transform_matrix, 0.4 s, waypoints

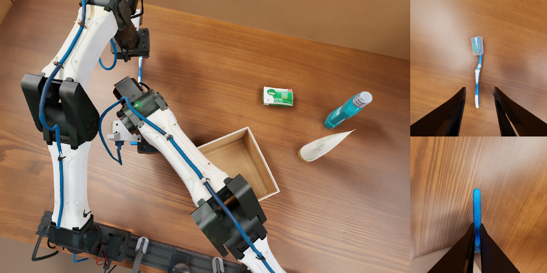R 282 159 62, -5 15 -99, 96 28 -1, 9. L 526 282 67, 16 5 -99, 32 -95 0, 48. Camera 145 -21 763, 26 6 -96, 25 -97 0
right matrix: -0.278 0.959 -0.051 0.282 0.947 0.283 0.155 0.159 0.163 -0.005 -0.987 0.062; gripper: 0.009
left matrix: 0.935 0.316 0.161 0.526 0.312 -0.949 0.050 0.282 0.169 0.004 -0.986 0.067; gripper: 0.048

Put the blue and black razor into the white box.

right matrix: -0.169 0.985 -0.024 0.327 0.969 0.171 0.181 0.110 0.183 0.007 -0.983 0.137; gripper: 0.000
left matrix: 0.936 0.316 0.154 0.524 0.312 -0.949 0.049 0.282 0.162 0.002 -0.987 0.064; gripper: 0.049
